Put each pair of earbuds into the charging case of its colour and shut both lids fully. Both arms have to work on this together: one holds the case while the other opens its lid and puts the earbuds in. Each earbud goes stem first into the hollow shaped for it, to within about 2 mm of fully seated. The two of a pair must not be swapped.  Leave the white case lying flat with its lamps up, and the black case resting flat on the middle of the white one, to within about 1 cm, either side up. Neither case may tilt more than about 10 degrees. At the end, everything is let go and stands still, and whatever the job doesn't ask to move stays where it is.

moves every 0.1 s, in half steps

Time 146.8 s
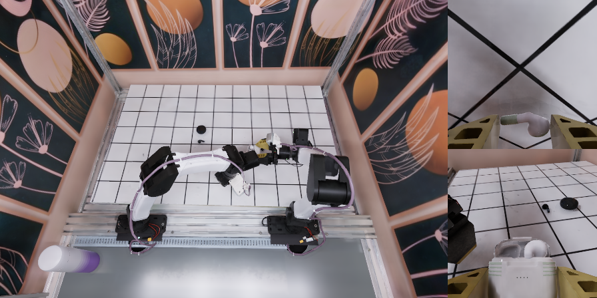C560 R526706371405522523524501597045 L496729350492598517424505435031

L475458513475488443500
L479454515477488441500
L481450519477488439500
L485446519479488437500
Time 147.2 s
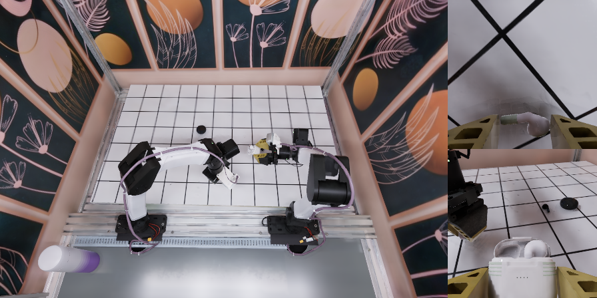C560 R526706371405522523524501597045 L487729352510599503434509425031

L485446519479490437500
L483448517481490439500
L483448517481490439500
L483448515483490439500
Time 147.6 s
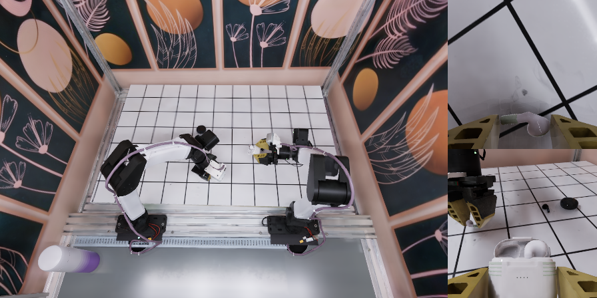C560 R526706371405522523524501597045 L480729355531595491446509416031

L481446515483490437500
L481446515485490437500
L481444517485490437500
L481444517487490437500
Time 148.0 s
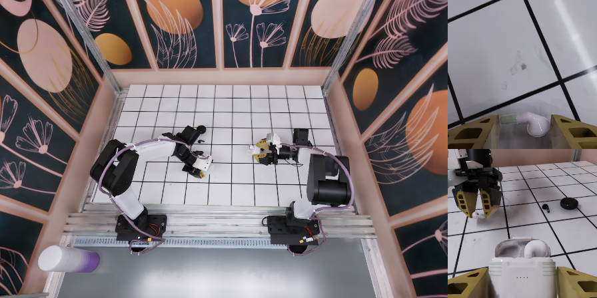C560 R526706371405522523524501597045 L474729357549586484458507410031

L481444515489490436500
L477446513489490436500
L475446513489490436500
L475452515489490438500
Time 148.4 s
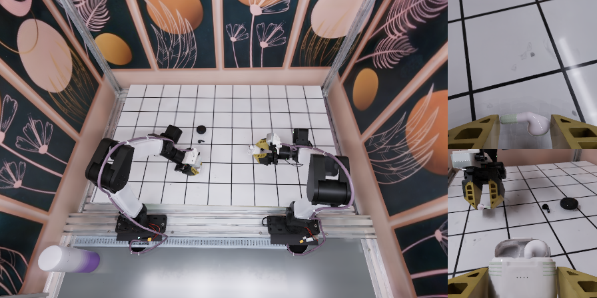C560 R526706371405522523524501597045 L467727361572567482473504404031

L473462513487490441500
L470482507485490443500
L472490505487490445500
L482486503494494452500
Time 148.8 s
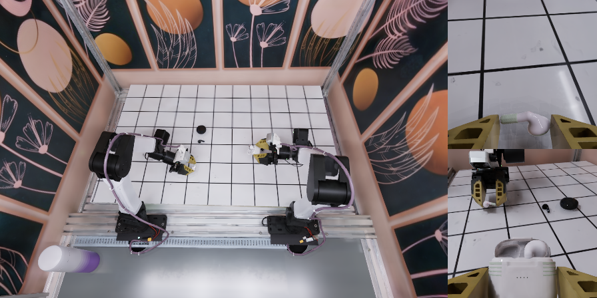C560 R526706371405522523524501597045 L461730363586549482482496402031

L490484502500496460500
L494482504504496468500
L492484504505496472500
L490486504505496476500
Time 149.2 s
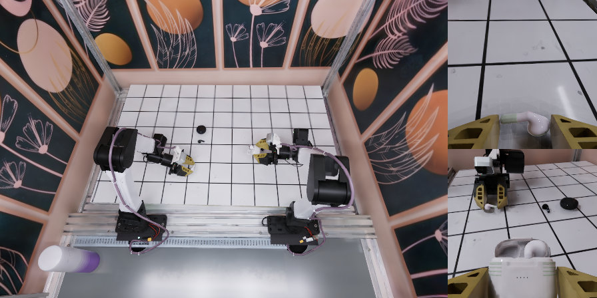C560 R526706371405522523524501597045 L459733364590539483484494402031

L492482502507496480500
L496480504507496482500
L496486504507498488500
L496492502507498488500
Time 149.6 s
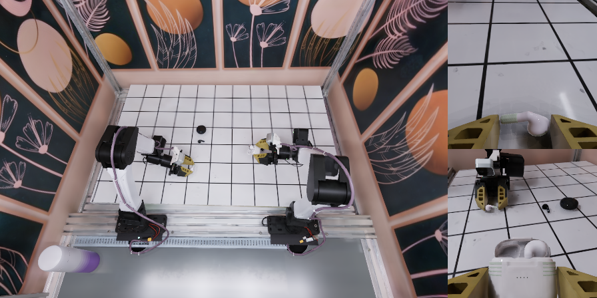C560 R526706371405522523524501597045 L459733364593534483484496401031

L494496500506498492500
L494496500504498494500
L492496500
L492498498
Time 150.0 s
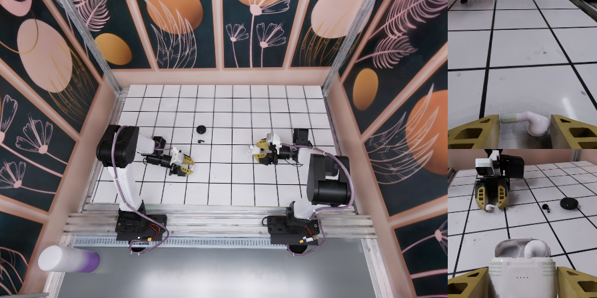C560 R526706371405522523524501597045 L459733364594530484484498401031

L492498498
L492498498
L492498498
L492498498
L492498498
L492498498502498502518
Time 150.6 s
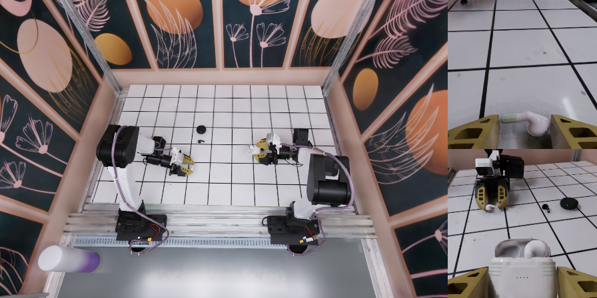C560 R526706371405522523524501597045 L459733364594530484484498401034

L492498498502498502518
L492498498502498502512
L492498498
L492498498
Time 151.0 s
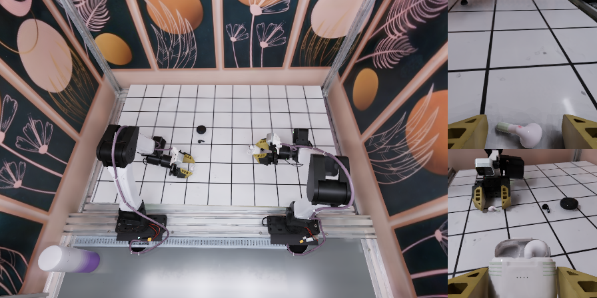C560 R526706371405522523524501597045 L459733364594530484484498401048

L492498498
L492498498
L492498498
L492498498
L492498498
L492498498
L492498498
L494498498
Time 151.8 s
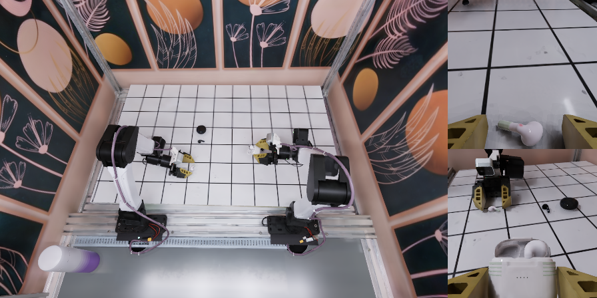C560 R526706371405522523524501597045 L459733365594530485484498401049

L496498496
L496498496
L490484496
L486470499
L482454497500492506500
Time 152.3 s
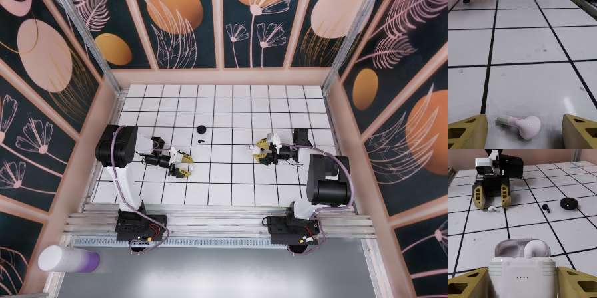C560 R526706371405522523524501597045 L457733364594531486485498401049

L484438499498486506500
L492430496496474508500
L498436500492462510500
L504452506493454512500
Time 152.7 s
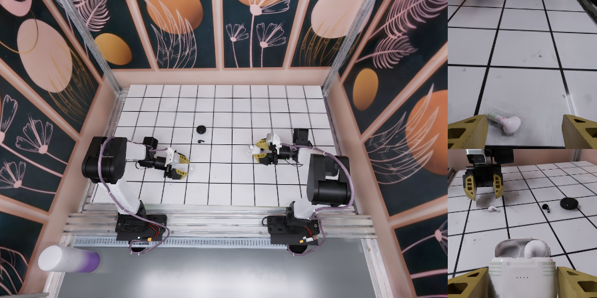C560 R526706371405522523524501597045 L455726361592538496499494400049

L507460520495450512500
L511466527494448510500
L513468529496446510500
L511468529498446510500
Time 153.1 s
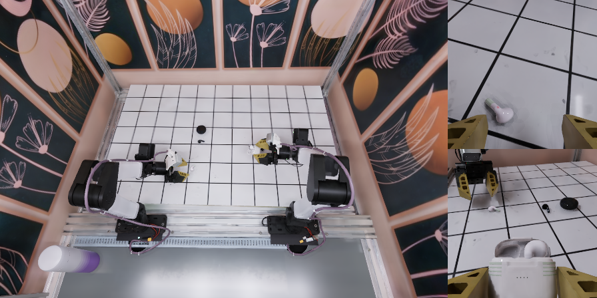C560 R526706371405522523524501597045 L455726359586549515524489404049

L509466530500444510500
L507466530502444510485
L507468526502442510485
L503470526502440510492
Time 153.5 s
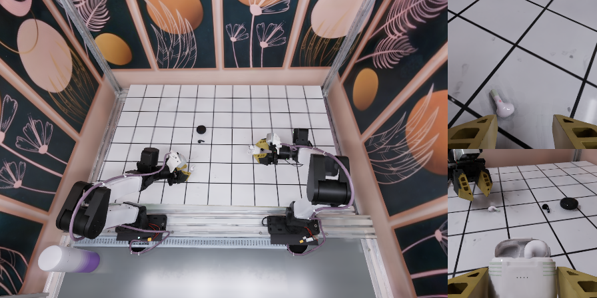C560 R526706371405522523524501597045 L456726358574558533547489412035

L501472524502440510500
L497476524500438510500
L495482520499436512500
L491494516497436512500
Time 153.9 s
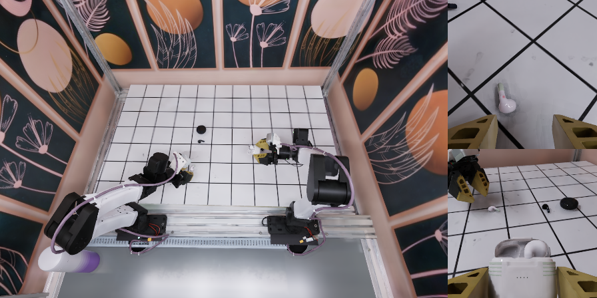C560 R526706371405522523524501597045 L456727358558567547567494426034

L491492518500440510500
L491482524506448504500
L495478528508454500500
L503476528510460498500
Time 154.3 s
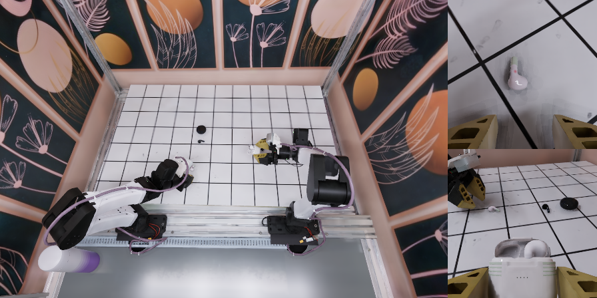C560 R526706371405522523524501597045 L454731357541573554580499440034

L511474525510464496500
L517468527510464496500
L519458529514472489500
L521454529513480487500
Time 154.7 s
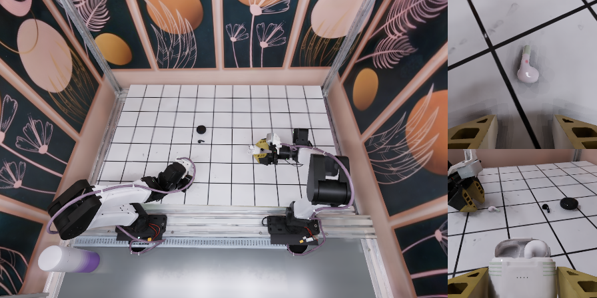C560 R526706371405522523524501597045 L452734357528576558588504453034

L519456527513488485500
L525456523513492485500
L527456523513496485500
L527456521513496485500
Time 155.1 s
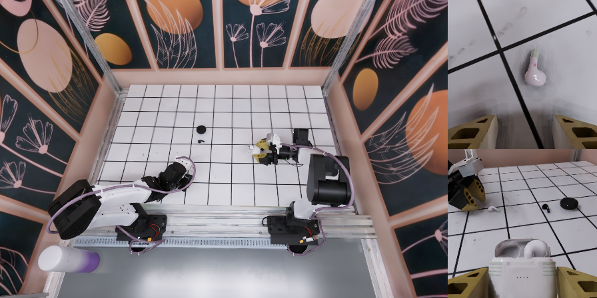C560 R526706371405522523524501597045 L452733358526575560590504456034

L525460519511498487500
L521468515510498490500
L515476511508500492500
L510484508506500494500
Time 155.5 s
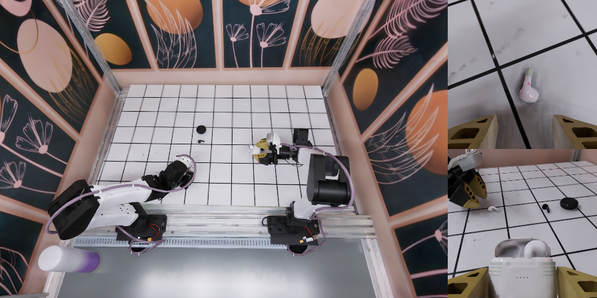C560 R526706371405522523524501597045 L454729359528573563590502457034

L506490504504500494500
L504494502
L504498500
hold
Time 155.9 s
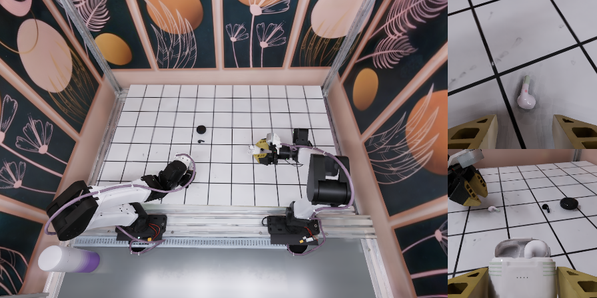C560 R526706371405522523524501597045 L455728360530571564590501457034

L500504498
L498504498
L498504498
L498506498
L498506498
L498504498
L498506498
L498506498
L498504498
L498504498
L498504498
L498504498
L502512506498514504500
L505518514498526504500
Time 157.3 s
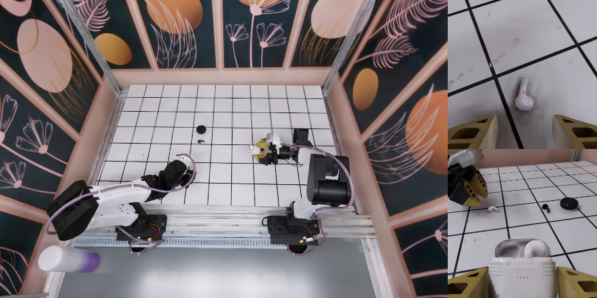C560 R526706371405522523524501597045 L455728361531571563590500456034

L509524520498526504500
L515522515500522502500
L522518509502518500500
L518508507504512500500
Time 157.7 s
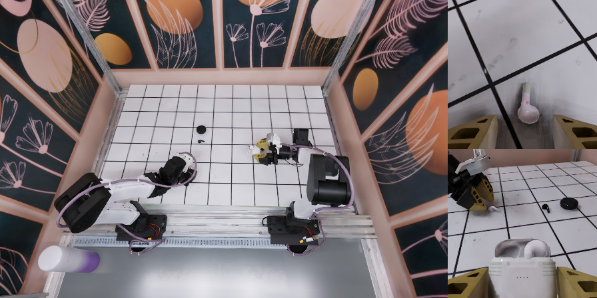C560 R526706371405522523524501597045 L456732363534573560587501450034

L510502506504508500500
L506498504502506500500
L504504502502506500500
L502512500502506500500
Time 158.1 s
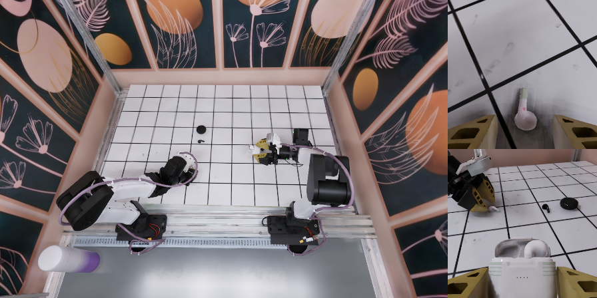C560 R526706371405522523524501597045 L457732364535571561586501449034

L502512500500506500500
L500518498
L498520496
L496520496
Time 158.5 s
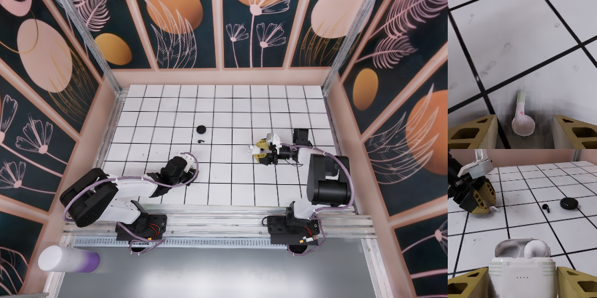C560 R526706371405522523524501597045 L458734364535571560586501449034

L496516496
L498508498
L498506498
L496508496
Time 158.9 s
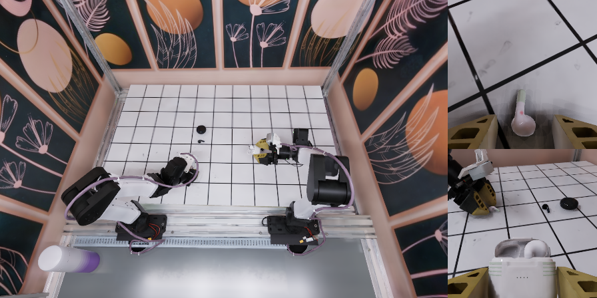C560 R526706371405522523524501597045 L458734364536571561586500449034

L496508496
L496508494
L498506496
L498504498
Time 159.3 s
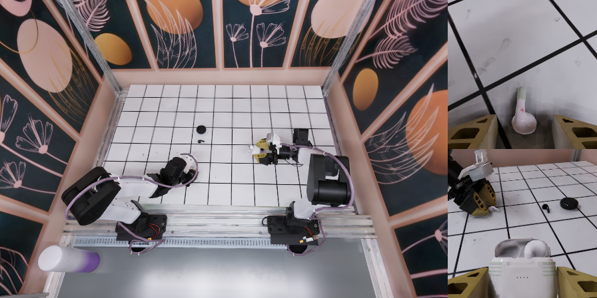C560 R526706371405522523524501597045 L458735364536571560585501447034

L498504498
L498504498
L498504498
L498504498
L498504498
L498504496
L498504496
L498504498
L498504496
L498504498
L498504498
L498504496
L498504498
L498504498
L498504496
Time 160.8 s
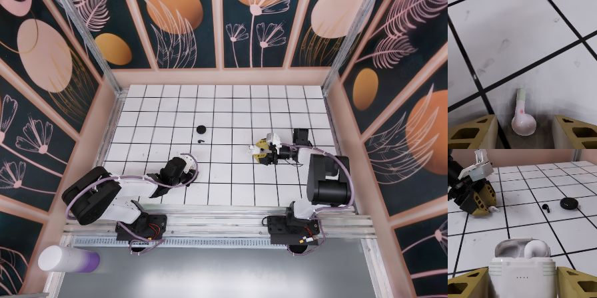C560 R526706371405522523524501597045 L458735364537571560585501447034

L498504496
L498504496
L498502496500500502476
L498502498500500502476
L496502498500500502487
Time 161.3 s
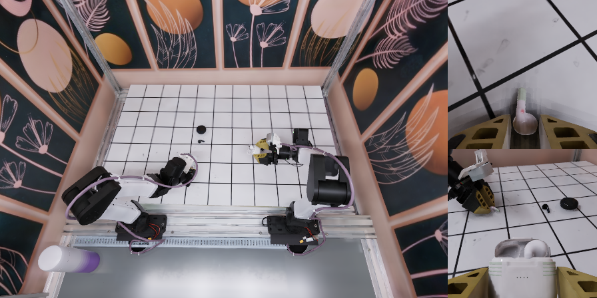C560 R526706371405522523524501597045 L458735364537571560585501447015

L496502498
L496502498
L496502498
L496502498500498502506
L496502498
L496502500
L496502498
L496502500
L496502500
L496502498
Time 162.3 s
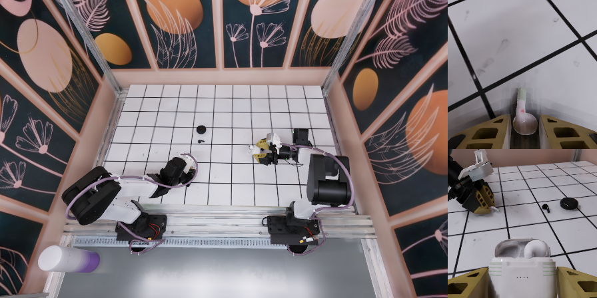C560 R526706371405522523524501597045 L458735364537571560585501447015

L496502500
L496502500
L496502500
L496502500
L496502498
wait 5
R474502501500496502490 L498486498
R448504502500490506490 L496470498
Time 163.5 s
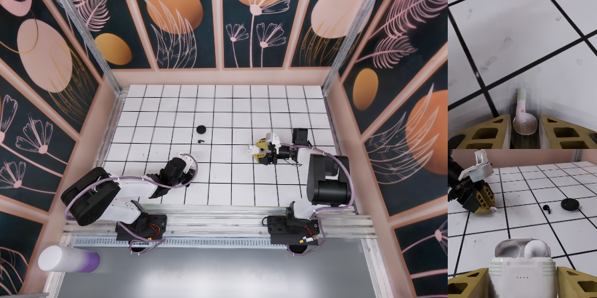C560 R524706370405521521522501598045 L457735363535572560585502448015

R422506504500484508490 L490450498492508500500
R416508510500484508490 L490436504486516499500
R421510518500488508490 L497420512484522495500
R421510520500490508490 L511408514484530491500
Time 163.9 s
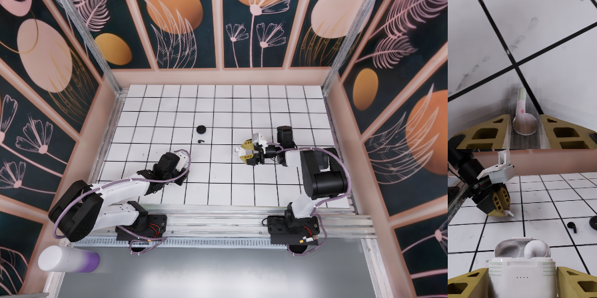C560 R510707369402517508509503600045 L449731362530580553585502448015

R419508520502490508490 L514408505483536489500
R417506522504490510490 L510408502481538489500
R441498525506496508490 L518424501489534486500
R439490533510498510490 L518420501489534486500
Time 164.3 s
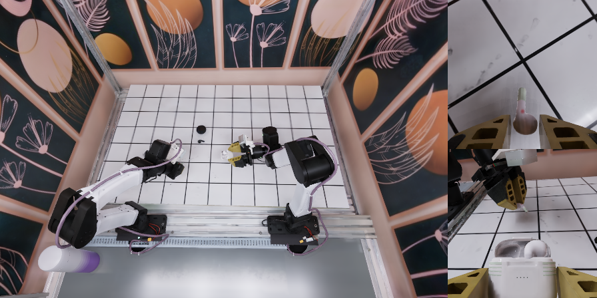C560 R498709368401513497498507600045 L445724362533586538581495441015

R431488533510496510490 L514416501489536486500
R413494530508492510490 L506400510487536485500
R435498527506496508490 L515416513493532484500
R437498527506498510490 L512426503491532484500
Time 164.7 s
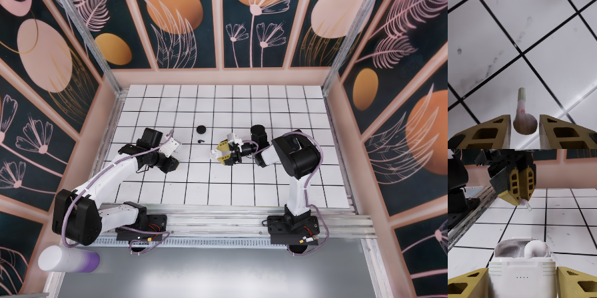C560 R486709369401509488489505599045 L442715362536590526575489435015

R433498527506496510490 L508428498487534487500
R415502526507492512490 L500412506485534487500
R433500521506496508490 L509420514493528484500
R435502523504498510490 L512426507491530484500
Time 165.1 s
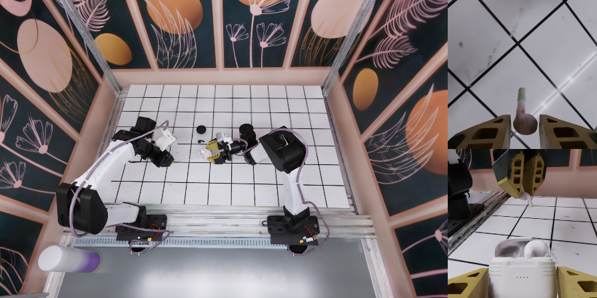C560 R475709370402506480480504598045 L439708362537592513569483429015

R431502525504498510490 L512432501487530485500
R413508526503492512490 L510422508485530485500
R433508517502496508490 L515432511493524482500
R465506514502502506490 L545444512497520482500
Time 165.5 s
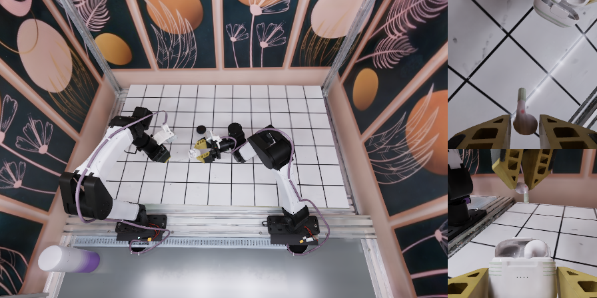C560 R464709371404502472472502596045 L437701362537593500562476425015

R491502514502508504490 L571456517499516482500
R497504520502510504490 L569460523503512482500
R497504520502510504490 L575468528505508482500
R497504520502510504490 L572474531507502482500
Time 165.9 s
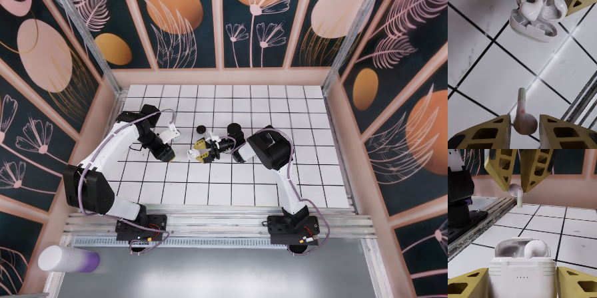C560 R463709370404502471471503596045 L443701361536593494557473423015

R497506520502510504490 L576476534507500482500
R497506518502510504490 L572476541511498481500
R499504516502508502490 L562470547513496479500
R501500512502506502490 L556474547515498479500
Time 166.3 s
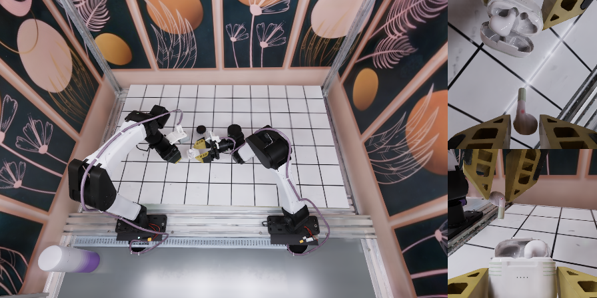C560 R463710372403501474474502597045 L448702360535593491557471424015

R500498508 L550476546517498479500
L550480544515500479500
L550484540515500481500
L548490538513500481500
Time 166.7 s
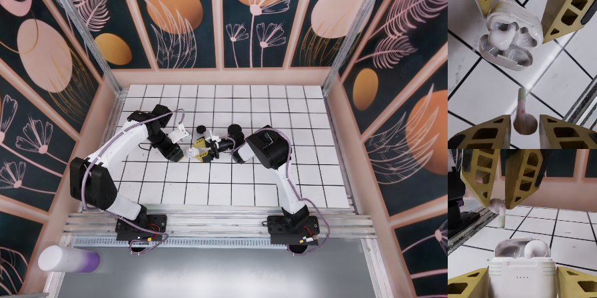C560 R462709372403500475475501597045 L450703362536593493558472423015

L548492536513502481500
L542492532511500483500
L537490528509502484500
L535486528509502484500
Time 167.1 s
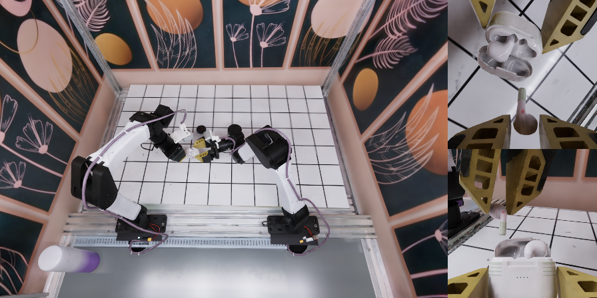C560 R462710372403500475475501597045 L452704363537593494558472423015

L533484526509502484500
L533484526509502484500
L533484526509502484500
L531484525509502484500
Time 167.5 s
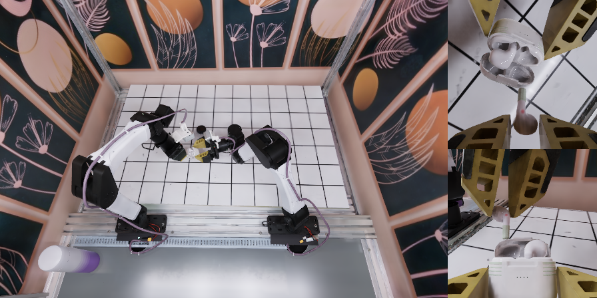C560 R463710373403500475475501597045 L453704364538592495557472423015

L527482519507500486500
L523482515507500488500
L517484511506502492500
R498498494 L512486509504502494500
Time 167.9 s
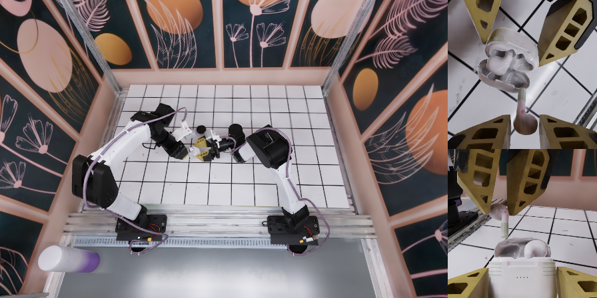C560 R463710374403500476476501597045 L455703366542591497556471422015

R498498494 L510490508504502496500
R498498494
R498500494 L492504496
R498500496 L492506496
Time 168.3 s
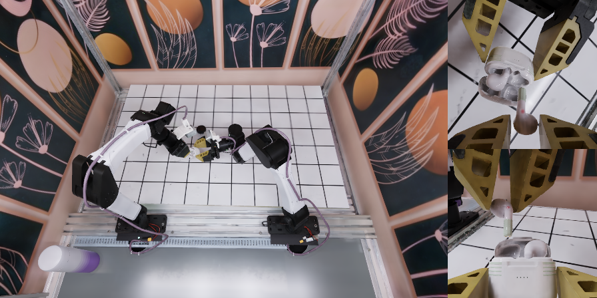C560 R463710373403500476476501597045 L457701367545589498555471421015

L492506496
L492506496
L492504496
L492504496
L492504496
L492504498
L494504498
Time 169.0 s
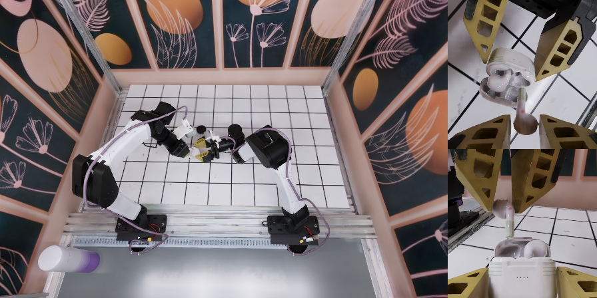C560 R463710373403500476476501597045 L457702367544590498555471421015

L494502496
L496502496
L496502498
hold
